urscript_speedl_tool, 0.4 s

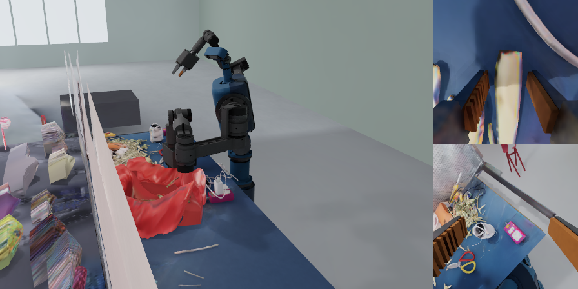R -238 464 2510, -63 77 -1, 42 36 83, 68. L -201 808 1776, 1 100 0, 48 0 -88, 31. Base. Head 30 58. Camera 822, 0 34 94, 100 0 0

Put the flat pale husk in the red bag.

speedl(in_tool([0.000, 0.000, 0.000, 0.00, 0.00, 0.00]), a=5) # right
rq_move(0) # right
speedl(in_tool([0.000, 0.000, 0.002, 0.00, 0.00, 0.00]), a=5) # left
rq_move(183) # left
set_base([0.000, 0.000, 0.000])
set_head([0.00, 0.00])
